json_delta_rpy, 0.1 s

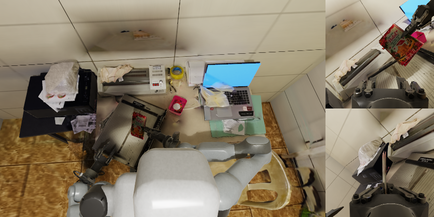R 377 103 182, 53 81 -25, 49 -53 -69, 7. L 268 282 169, 88 -41 -25, -48 -70 -52, 46. Camera 41 -11 1234, 40 -1 -92, -1 -100 1

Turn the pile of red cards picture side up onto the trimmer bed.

{"right": {"position": {"x": -6.0, "y": 8.2, "z": -0.9}, "rotation": {"roll": 3.6, "pitch": 6.6, "yaw": -1.4}, "grip": 0.00}, "left": {"position": {"x": -4.4, "y": -7.0, "z": 3.7}, "rotation": {"roll": 5.9, "pitch": -4.2, "yaw": -1.0}, "grip": 0.50}}
